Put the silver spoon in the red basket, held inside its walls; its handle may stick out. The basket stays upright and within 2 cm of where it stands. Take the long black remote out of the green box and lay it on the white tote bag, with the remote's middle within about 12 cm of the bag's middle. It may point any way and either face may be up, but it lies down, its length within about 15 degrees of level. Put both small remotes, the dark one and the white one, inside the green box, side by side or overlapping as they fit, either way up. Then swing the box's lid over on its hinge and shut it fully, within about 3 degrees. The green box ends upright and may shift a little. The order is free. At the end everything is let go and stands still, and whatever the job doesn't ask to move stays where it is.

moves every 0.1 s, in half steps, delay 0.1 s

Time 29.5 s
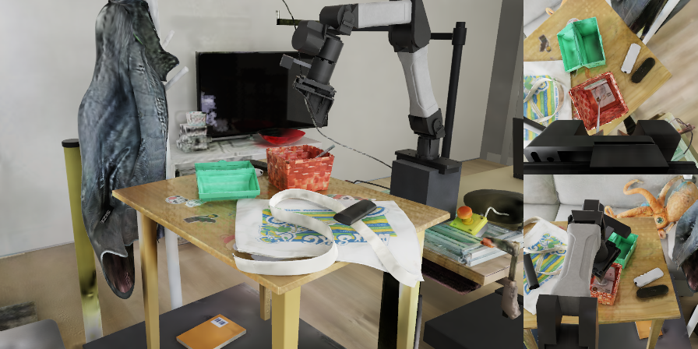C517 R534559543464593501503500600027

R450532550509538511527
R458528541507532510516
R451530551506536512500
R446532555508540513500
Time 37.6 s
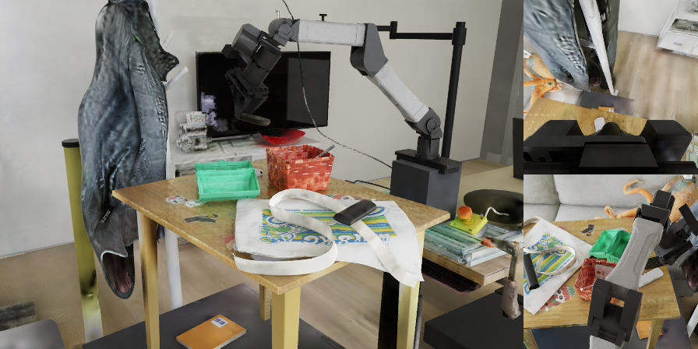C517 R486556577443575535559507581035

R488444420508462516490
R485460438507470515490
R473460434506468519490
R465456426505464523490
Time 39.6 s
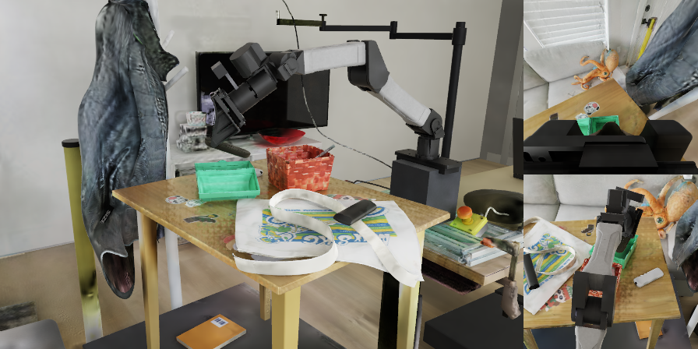C517 R470569528419557488484497599035

R487516481495496511490
R489518485495498511490
R489496485493498513490
R487492484493498513490
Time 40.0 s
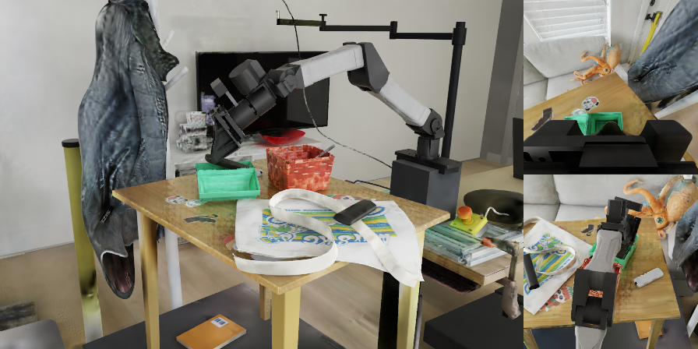C517 R470578528419558488483497598035

R487488484493498513490
R487484484493498513490
R489490485495498511490
R490488486496498509490
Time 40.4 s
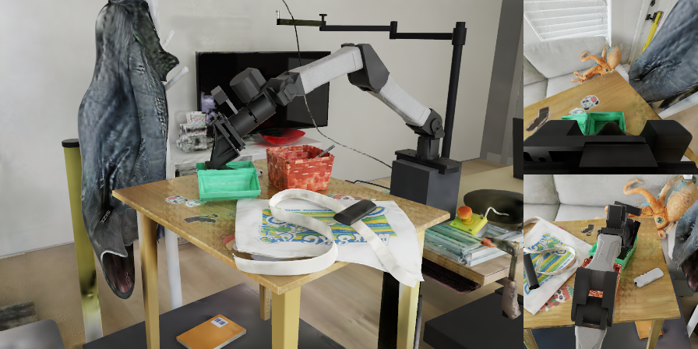C517 R470581528418556487482498598035

R490486486496498509490
R494494488497498508490
R495500489497498508490
R495502489497500505490
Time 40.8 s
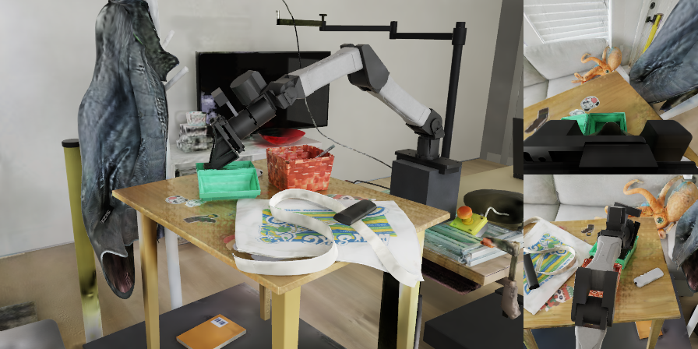C517 R469581527417554486482498598035

R500498490
R500494490
R501494491
R500494493
R500494493
R500494493
R499494494
R499494494
R499494494
R499494494
R499494494
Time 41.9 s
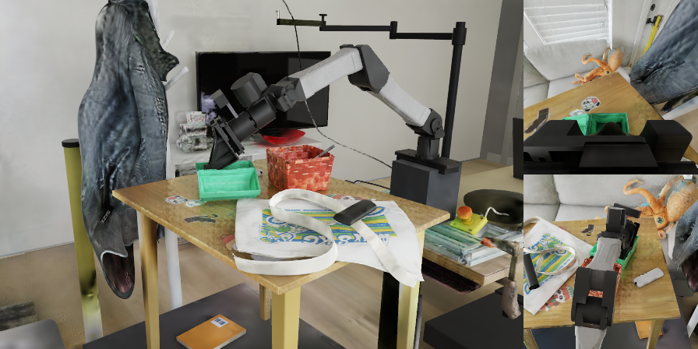C517 R469582527417553485482498598035

R498494496
R497496500
R496494502
R496494502
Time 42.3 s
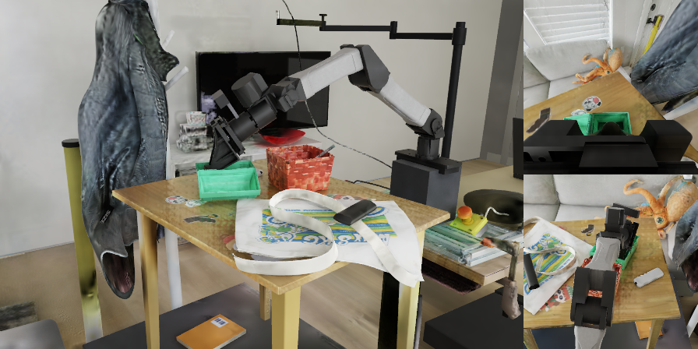C517 R469582526417553485482499598035

R497496500
R497496500
R497496500
R497496500
R497496500
R497496500
R497496500499500502514
R497496500499500502511
R497498500500500500511
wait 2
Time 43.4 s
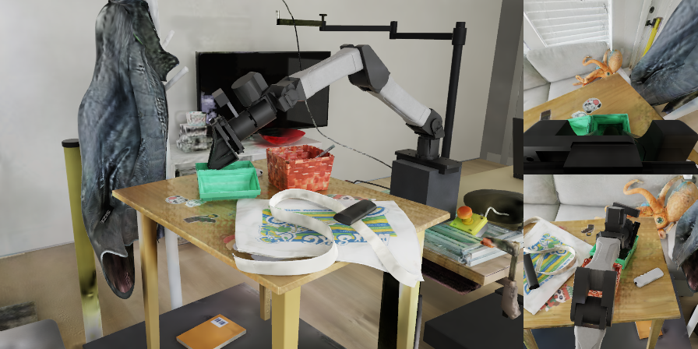C517 R468580526415551485482499598045

R506510502
R508512503
R508514503
R508494503
R506476502
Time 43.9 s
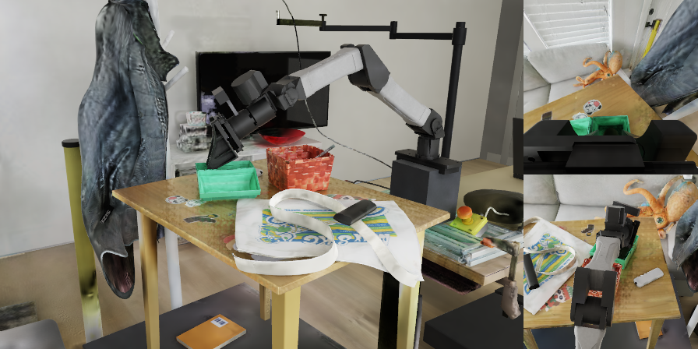C517 R468580526416552485482499598045

R506440502
R502408501
R512418518498506499500
R526442536499514494500
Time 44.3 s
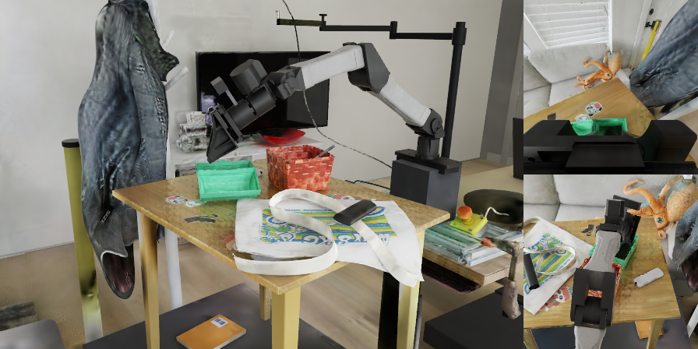C517 R467570525415551485482500598045

R546478563500526486509
R556482579500534483509
R546470577498534489506
R540458582496538495500
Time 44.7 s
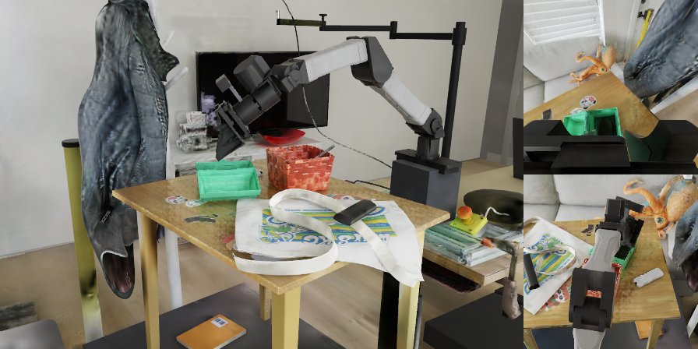C517 R475574533421561496494499600055

R540454585495540497500
R539458577495536497500
R542462579495538497500
R543464577495538497500
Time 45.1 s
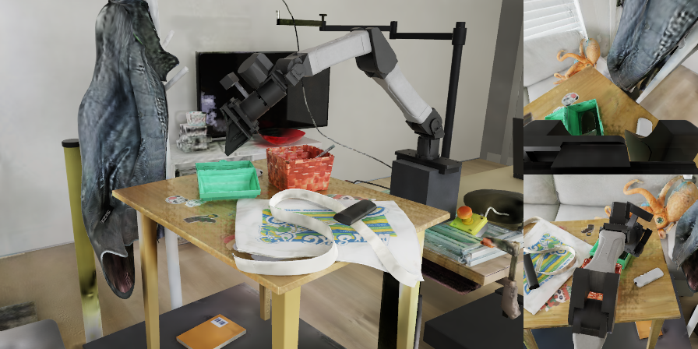C517 R480573545424564509511499599055

R544468576496536495500
R530466554498526499500
R528466547497522500500
R527466541497520500500
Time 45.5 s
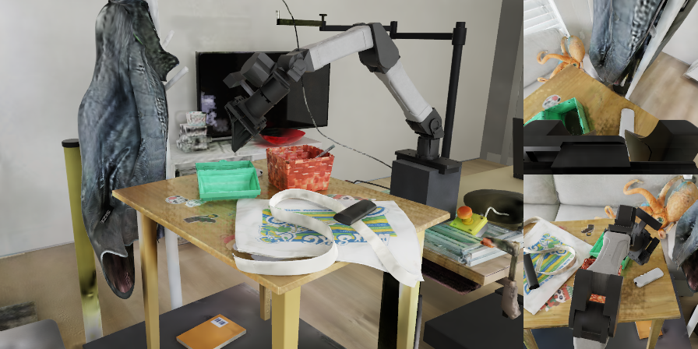C517 R484574553429567520525499597055

R530466541498518499500
R524462539497518500500
R522462535499516502500
R521464532498514503500
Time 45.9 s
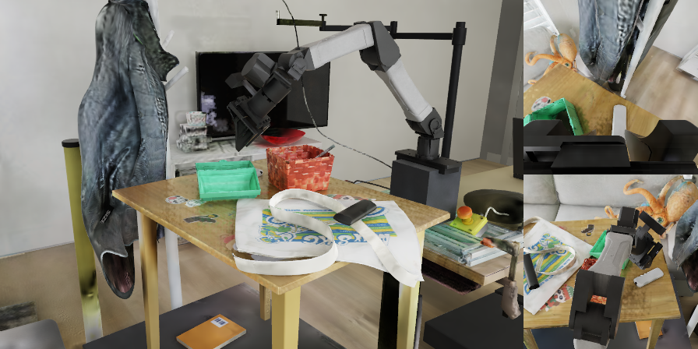C517 R487574558432569525533498594055

R521466530498512503500
R519466528498512503500
R516464529498512503500
R514462525499510504500
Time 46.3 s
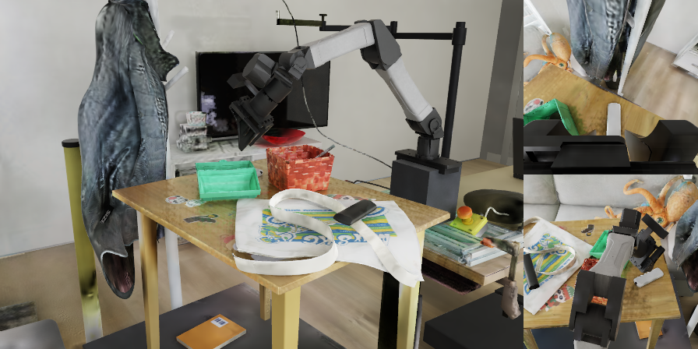C517 R489575561435571528537498593055

R512462518499506504500
R510462514499504504500
R509462511498504506500
R507462510498502506500
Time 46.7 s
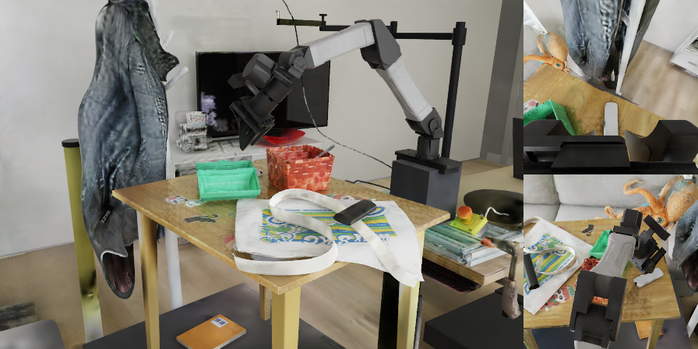C517 R490575562436571529539497592055

R505460511500502507500
R503464510500502507500
R500476507
R500494503
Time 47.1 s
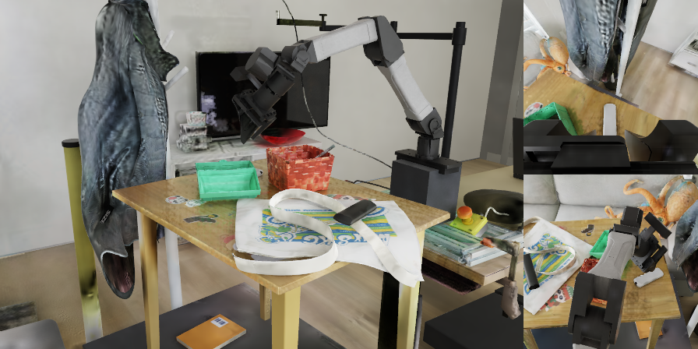C517 R491569563434569529540499592055

R500508500
R501512498
R501510498
R498510499
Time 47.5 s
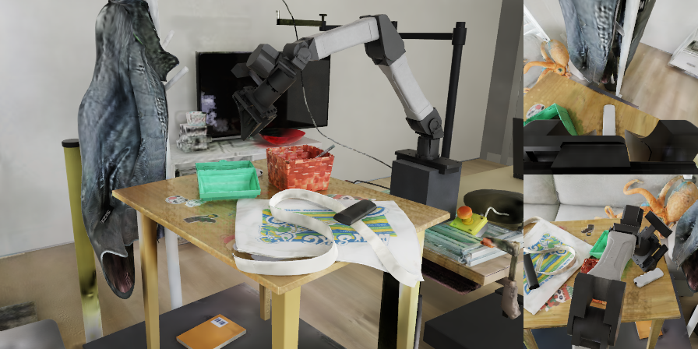C517 R491569563434569530540499592055

R498508499
R497506498
R497506498
R497506498
R498506499
R486518502
R475528507
R457548516
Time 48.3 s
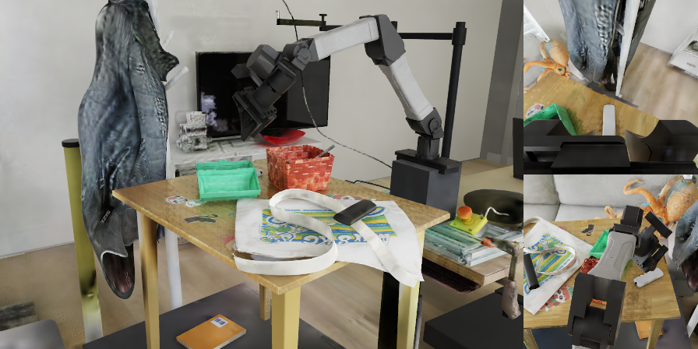C517 R490571564434569530540499591055

R442558523
R440550519
R445540512498494503500
R450532504497492505500
